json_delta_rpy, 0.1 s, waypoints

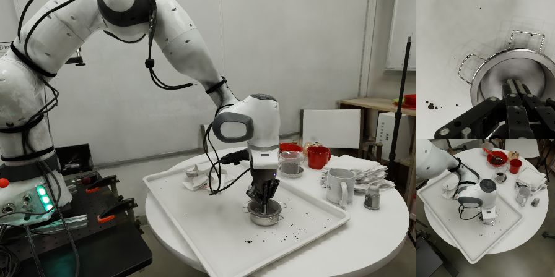R 540 -301 39, 0 1 -100, 100 7 0, 2. Camera 47 -792 485, 51 81 -29, 83 -56 -7

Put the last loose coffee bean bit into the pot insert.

{"arm": {"position": {"x": 0.7, "y": 0.4, "z": 3.9}, "rotation": {"roll": -0.4, "pitch": -0.1, "yaw": 0.0}, "grip": 0.23}}
